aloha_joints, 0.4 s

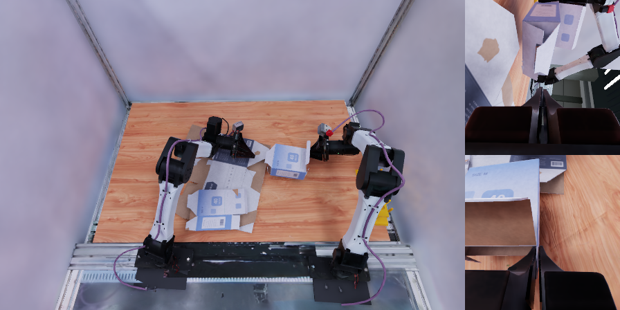R joints -9 127 92 -55 -72 -88, 432 -224 65, 14 94 -31, 98 -17 -5, 2. L joints -17 138 85 25 77 -64, 406 3 81, -9 -99 -10, 2 -10 99, 0. Camera -146 34 953, 53 5 -85, 6 -100 -2
[-0.291, 2.406, 1.479, 0.443, 1.347, -1.124, 0.00, -0.161, 2.220, 1.602, -0.954, -1.261, -1.533, 0.03]

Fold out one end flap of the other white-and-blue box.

[-0.305, 2.403, 1.484, 0.413, 1.384, -1.099, 0.00, -0.163, 2.260, 1.641, -1.124, -1.328, -1.629, 0.00]
